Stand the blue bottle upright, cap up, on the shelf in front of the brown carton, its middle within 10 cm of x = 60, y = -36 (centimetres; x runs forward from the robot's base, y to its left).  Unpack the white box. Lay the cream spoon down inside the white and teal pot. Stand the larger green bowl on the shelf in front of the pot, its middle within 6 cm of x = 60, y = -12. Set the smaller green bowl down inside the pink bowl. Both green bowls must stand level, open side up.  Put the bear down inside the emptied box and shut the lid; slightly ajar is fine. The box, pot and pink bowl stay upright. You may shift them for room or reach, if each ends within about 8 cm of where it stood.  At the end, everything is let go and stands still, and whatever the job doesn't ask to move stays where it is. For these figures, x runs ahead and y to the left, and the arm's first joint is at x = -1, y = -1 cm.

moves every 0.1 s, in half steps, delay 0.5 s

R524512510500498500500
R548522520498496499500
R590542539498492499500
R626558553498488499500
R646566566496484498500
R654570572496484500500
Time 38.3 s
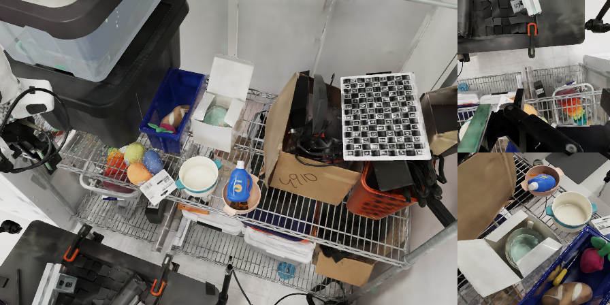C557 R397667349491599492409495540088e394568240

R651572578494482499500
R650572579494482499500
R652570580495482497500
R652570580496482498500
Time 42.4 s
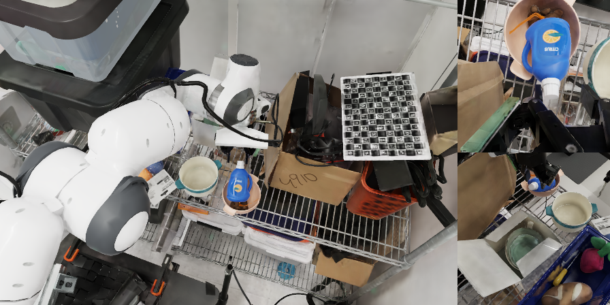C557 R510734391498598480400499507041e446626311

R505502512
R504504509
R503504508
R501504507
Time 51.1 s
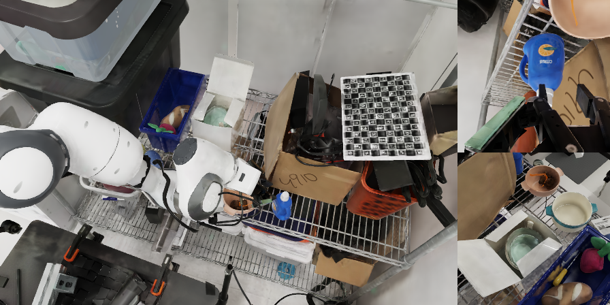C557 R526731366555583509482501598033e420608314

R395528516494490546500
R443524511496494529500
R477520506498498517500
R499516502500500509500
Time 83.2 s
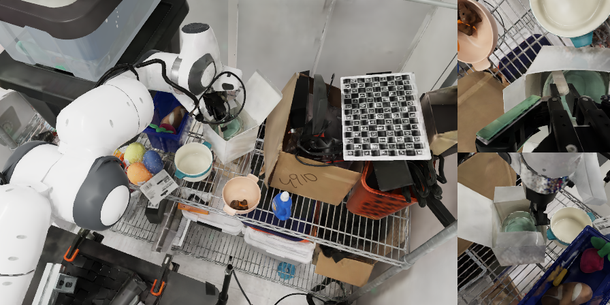C557 R497721418517598488446520581015e433631320

R498488490
R498496490
R500496491
R500496491
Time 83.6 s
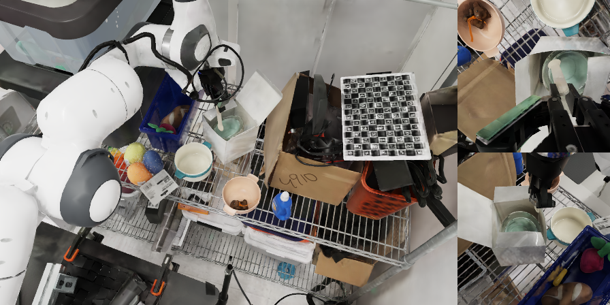C557 R495700421518598490446518582015e432624319

R500496491
R500496491
R500494491
R501492494
R502492496
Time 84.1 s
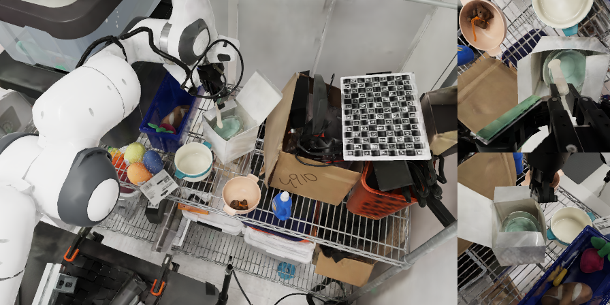C557 R495699420518598490446519582015e432623318

R501494498
hold
hold
R501504503
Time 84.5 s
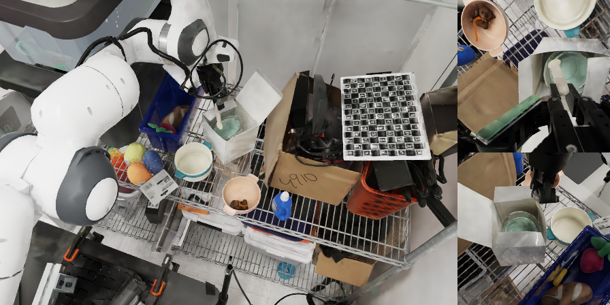C557 R495699420519598489445520581015e431623318

R502504505
R502502505
R502502505
R502502505
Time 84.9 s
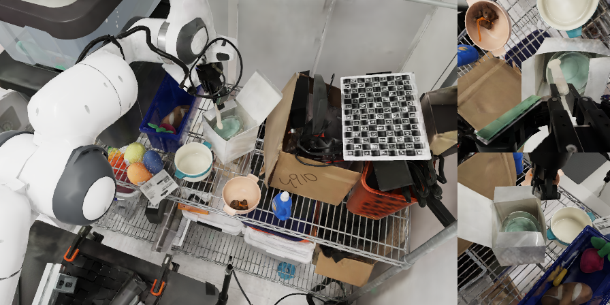C557 R495698419519597488445521581015e431621318

hold
hold
hold
R485504494506502492490
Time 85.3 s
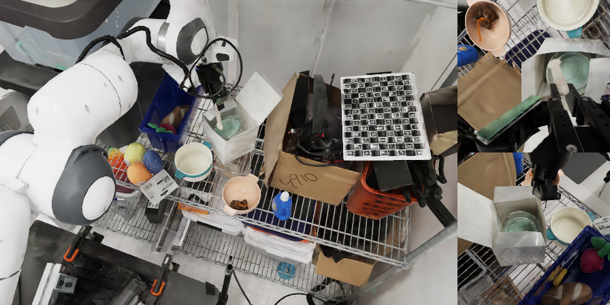C557 R495698419520597488445521581015e431621318

R478504491509502491490
R452504471514504485490
R429502450519508476490
R421500435518510478490
R395516403520512474490
R408538390513510484490
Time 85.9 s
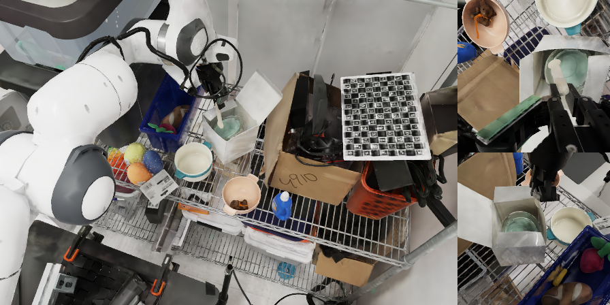C557 R495700421522597492444520581015e429618317

R407582374519512476490
R418604375527514469490
R432578404527510473490
R435570424532510473490
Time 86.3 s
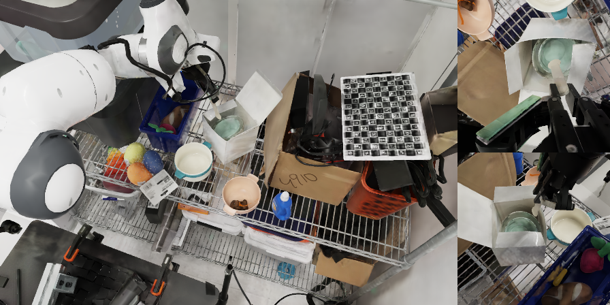C557 R490696424535594504447516583015e422607314

R453546447529510479490
R464550457532510473490
R473546470531510475490
R478570477531510471490
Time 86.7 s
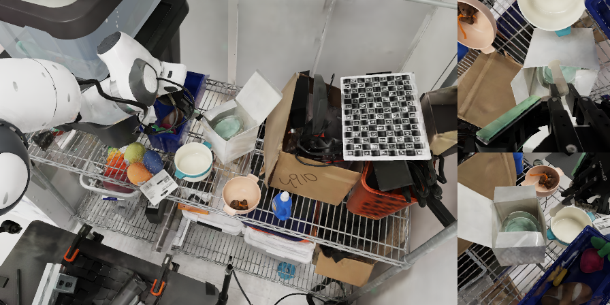C557 R477708411552584514453515587015e408595308

R488558492526508475490
R492576498527506469490
R500558509523504473490
R514570521517502480490
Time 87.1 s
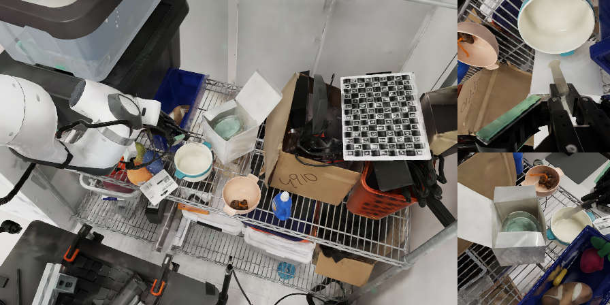C557 R469717402562575524456508590015e394596308

R524580532512500486490
R529572540509498491490
R530562542508498493490e492606534
R524544541508498497490
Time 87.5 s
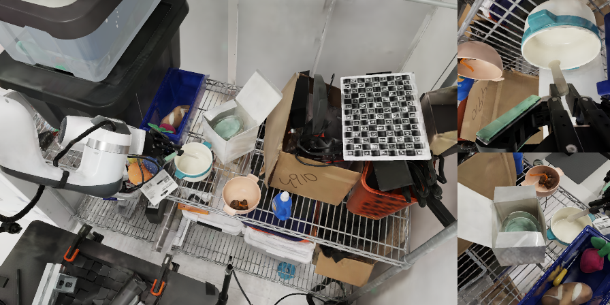C557 R465728396571565528461503592015e377609313

R517530540508498497490
R512518538507498499490
R508512533506500501490
R505508530506500501490
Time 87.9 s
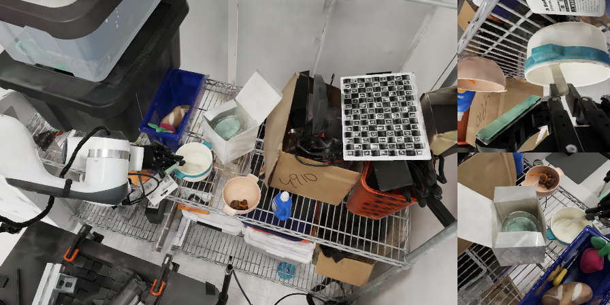C557 R467739396574560529461503592015e368623317

R503508529506500501490e505520507
R504508527506500501490
R504508527506500501490
R504506522
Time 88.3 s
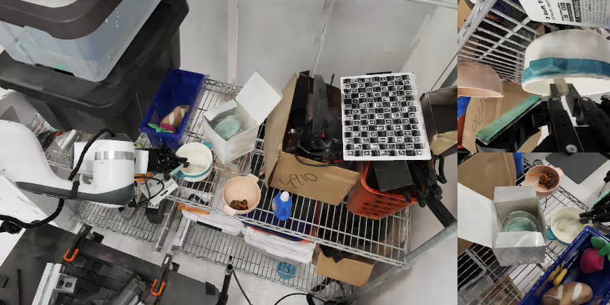C557 R469742397575559530461503592015e367630319

R503506515
R503504508
hold
hold
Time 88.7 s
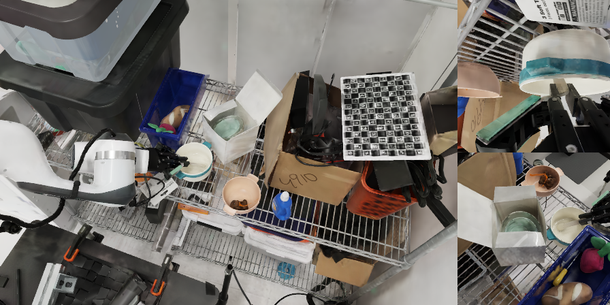C557 R469742399575559531461502592015e367631319

hold
hold
hold
hold
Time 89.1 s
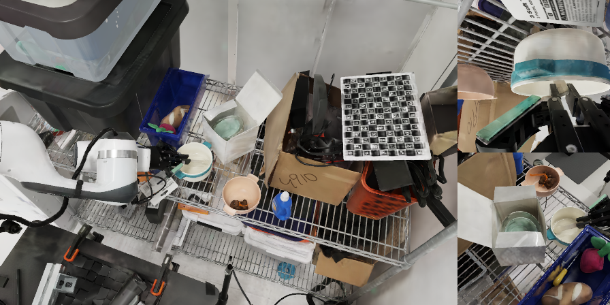C557 R470743401575558532460500592015e368633320

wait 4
R499498497499500502514
R499498497499500502511
R499498497499500502511
R499498497500502500505
R499496497
R501496498
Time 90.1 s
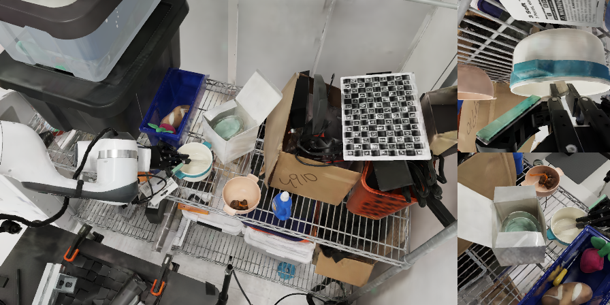C557 R470743401575558532460500592015e368633320

R499496497
R499496497
R499496497
hold
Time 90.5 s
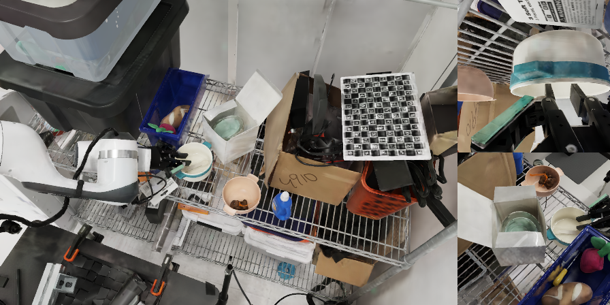C557 R469743401574559532460500592026e368633320

hold
R495472497
R491446495
R501414503490498506500
R512390506484498514500
R531400514473498527500
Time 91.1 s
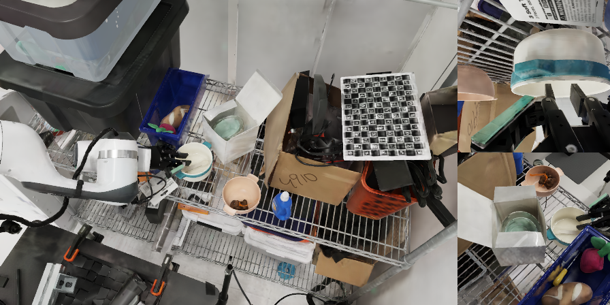C557 R469743401574559532461499592026e368632320

R541412517474498534500
R553424523469498538500
R551428528474496534500
R561446538468494535500
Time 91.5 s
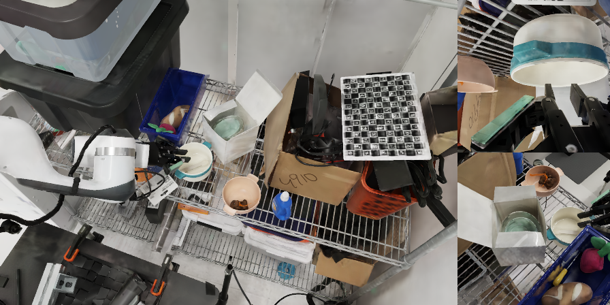C557 R470735402575559530461502592026e374622318

R551474533474494529500
R569492545467496535500
R556514535474496525500
R576532548472498528500
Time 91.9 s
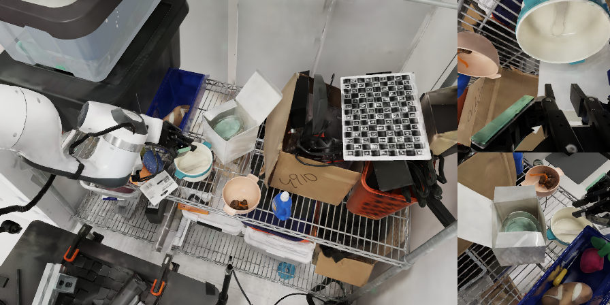C557 R477722404564574520462508592026e396603314

R596554558469498529500
R596568563472498528500
R592576565476498524500
R566580552486500515500
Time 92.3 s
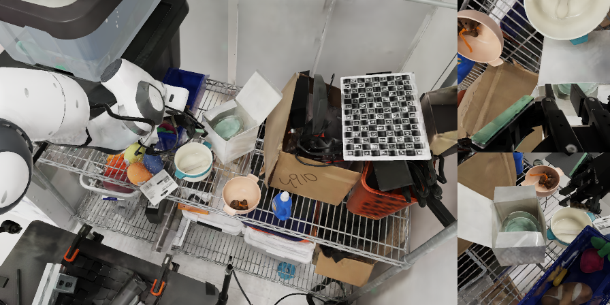C557 R486712409550586509458514590026e415598309

R540576541492500507500
R518570530
R508560520
R505554512
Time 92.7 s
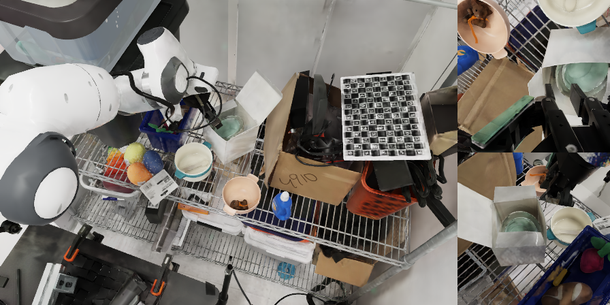C557 R495710413538593499455520587026e425604311

R508550506
R508548502
R507542499
R505530498
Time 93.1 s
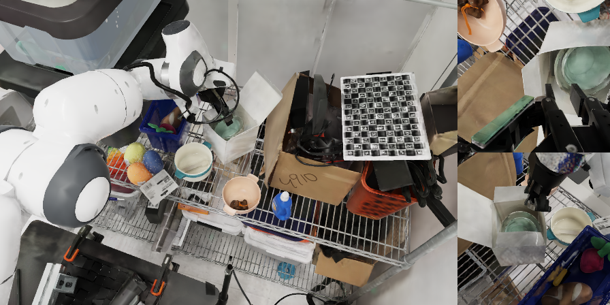C557 R501713417533594496453520586026e431616315

R504516500
hold
R497494501
R496492498
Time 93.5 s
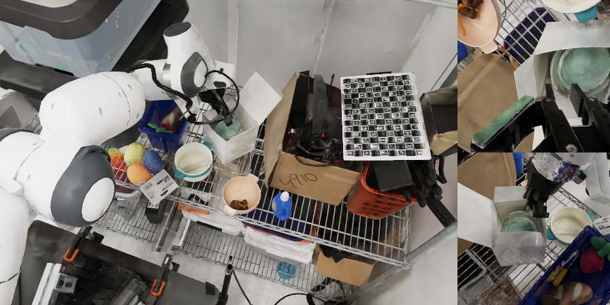C557 R501718418533594495453521586026e431620317

R497496496
R498496495
R498498495
R498498495
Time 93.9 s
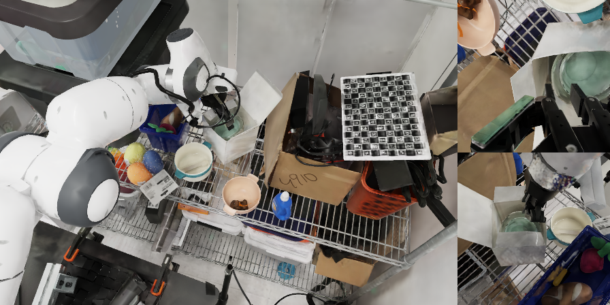C557 R502720419533594494453522586026e432622318

R496498494
R496498494
R496498494
R504518488500502500493
R512538486500502500493
R516552486500500500490
R521558490500500500494
R521558498
R522556505
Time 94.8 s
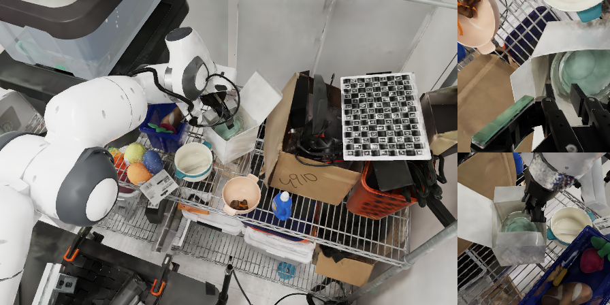C557 R502720419534594494454522586026e431622318

R522550509
R520544513
R521536515
R520530517
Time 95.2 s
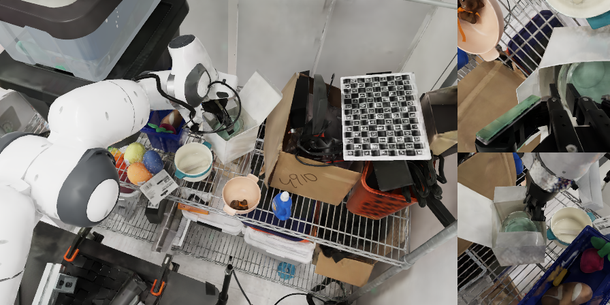C557 R503725415533594492454523586015e432623318

R518524518
R518518518
R516516517
R516514517
